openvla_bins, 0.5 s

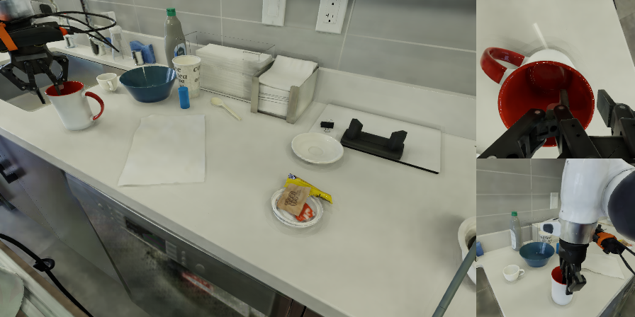R -471 -156 675, 0 77 63, -83 35 -42, 36. Camera 399, 0 -78 -63

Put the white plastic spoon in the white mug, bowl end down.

129 102 106 129 127 128 145
